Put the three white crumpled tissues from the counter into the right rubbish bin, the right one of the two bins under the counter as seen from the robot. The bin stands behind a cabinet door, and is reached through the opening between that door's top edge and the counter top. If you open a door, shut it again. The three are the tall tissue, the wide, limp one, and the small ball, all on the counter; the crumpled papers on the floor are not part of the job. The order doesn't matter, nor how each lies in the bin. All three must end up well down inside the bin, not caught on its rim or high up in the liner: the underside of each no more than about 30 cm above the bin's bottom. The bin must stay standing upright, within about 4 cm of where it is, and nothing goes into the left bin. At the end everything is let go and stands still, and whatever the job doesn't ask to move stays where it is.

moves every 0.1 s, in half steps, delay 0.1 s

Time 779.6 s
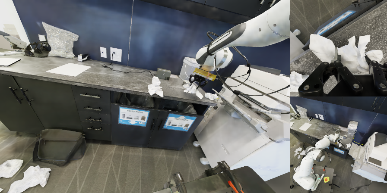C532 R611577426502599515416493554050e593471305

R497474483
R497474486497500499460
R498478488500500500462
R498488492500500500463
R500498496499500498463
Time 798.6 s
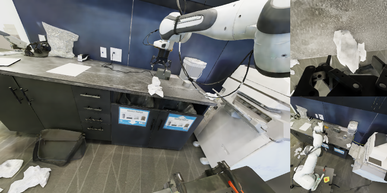C532 R530559428497600506599504487088e576489313

R509504525e467544507
R515506524505504497500
R520502519505506497500
R520500516503506496500
R519500517503506498500e494512501
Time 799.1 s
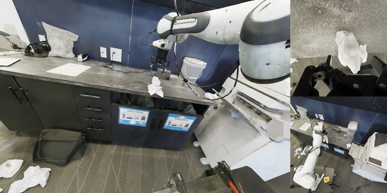C532 R529559430497600505599504490088e571495314

R515500515503504498500e494512501
R507504508
R500502504
R499502503
hold
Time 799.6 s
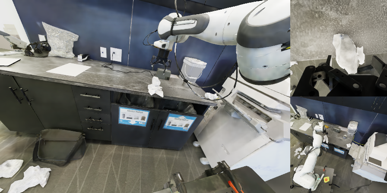C532 R531559431498600506599503488088e571496314

hold
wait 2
R498522501
R495544503
R495566503e503520505
R497580502
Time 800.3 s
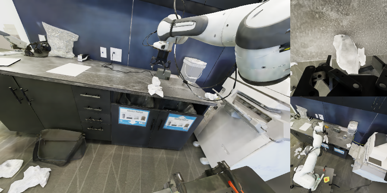C532 R530561432498600507599503489088e570497314

R499576503
R501566502
R501550502
R500538500
R500522500501502497460
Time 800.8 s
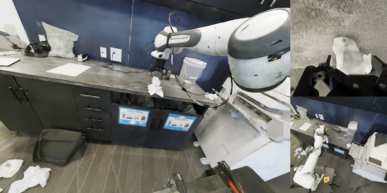C532 R530575433497600506599503489088e571503315

R500510500501502497460
R500502500501502497460
R500498500502502499460
R501498502502502499460
R503498501500502500460e503498501
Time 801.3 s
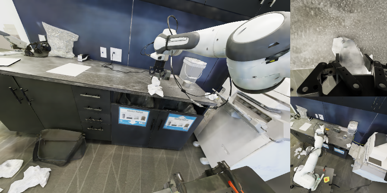C532 R529577433498600507599503490052e570504315

R503500498499502498460
R503500498499502498460
R501500497500502500460
R501500497500502500460
hold
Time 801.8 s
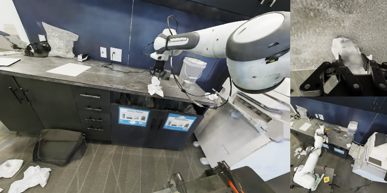C532 R530577433498600507599503489045e570504315

hold
hold
hold
R502486495
R501472490
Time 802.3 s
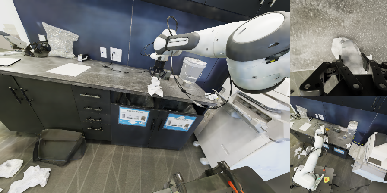C532 R530578433498600507599503488045e571503315

R500452484
R500438479
R499436478
R500440475
R499460478
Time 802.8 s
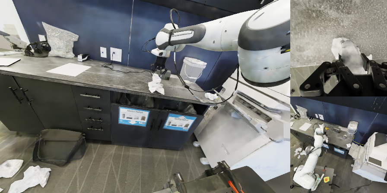C532 R530570432498600508599503488045e574497314

R499478482
R498492485
R498498488
R497498490
R496496493
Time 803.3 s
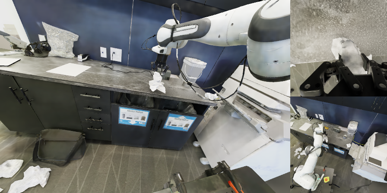C532 R530567430499600508599502488045e575492314

R494494494
R495494496
R497496495
R500498496
hold
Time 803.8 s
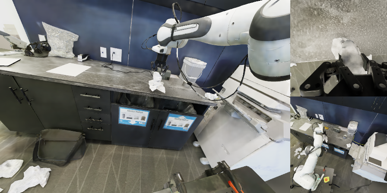C532 R530566430498600508599503488045e576492314

hold
hold
hold
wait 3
R507500492500504500490
R515500482503510501490
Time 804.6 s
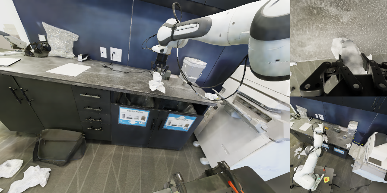C532 R530566429498600507599503488045e577491313

R526498472506516503490
R532498466509520504490
R540496457509524504490
R544496448509526504490
R545496441510528506490
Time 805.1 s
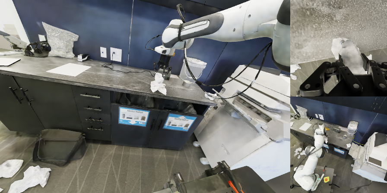C532 R534566426497600509598505479045e584483311

R546496435513530507490
R551494431514534508490
R555494426515536510490
R559490421516540512490
R561488420517542514490
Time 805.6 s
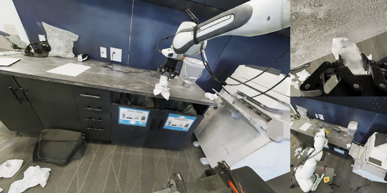C532 R544567414494599515590512457045e596467301

R542486440515530510490
R541484443515530510490
R540482444515534515490
R529480457514528513490
R537480455516532512490
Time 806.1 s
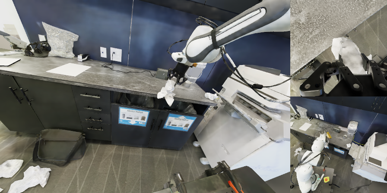C532 R556568402491597522576521439045e601455289

R541480454518536515490
R527478467516528512490
R534480463517532514490
R539480463518536515490
R524478477517528514490
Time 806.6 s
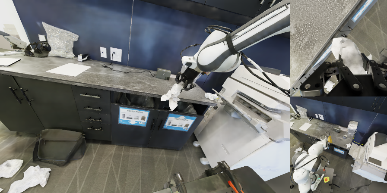C532 R564570392489596527561528426044e602448280

R532482475517530514490
R535484476518536515490
R541490475520542519490
R547496474521544518490
R550502479521546518490
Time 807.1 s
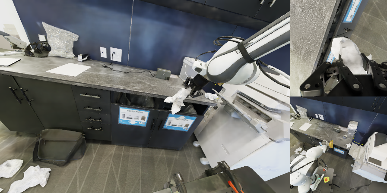C532 R576573382487592536534539414044e602444272

R550506483520546516490
R548512492520546516490
R541516500522546515490
R539524508522546515490
R536530515521546513490
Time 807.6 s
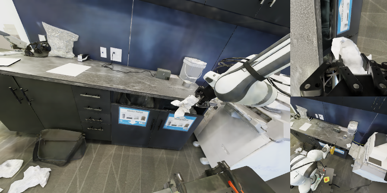C532 R590580373492588547500547412044e601444273

R535544522521544513490
R536558528520544516490
R518548533517528511490
R520556539517526511490
R524562546519528510490
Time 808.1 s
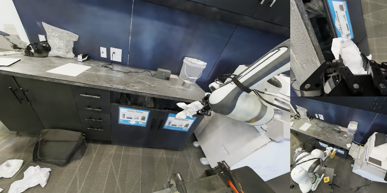C532 R601588370502583555470553421044e602449281

R515550551517522509490
R513558557518522508490
R516560562519522510490
R519568567521522509490
R521576571521522509490
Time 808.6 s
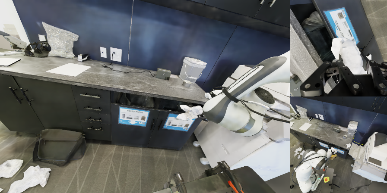C532 R608598370508580559453556432044e607459291

R523580579524522510490
R524584585525522509490
R523580595528520510490e523640574
R521578603530518509490e517644568
R509568614533512507490
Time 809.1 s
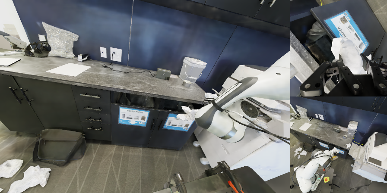C532 R615610377514575565439558446044e614476301

R496560624535508506490
R486552631538504506490
R483546633540502505490
R480534607531500503490
R479534606532500505490
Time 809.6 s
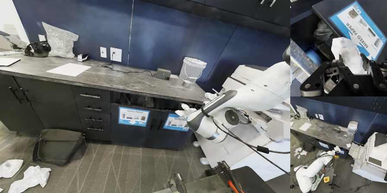C532 R618619392516565574432562461044e616495308

R477534611533502507490
R476528598531500506490e481608520
R479534598532502508490
R478538601533502509490
R478538597533504514490
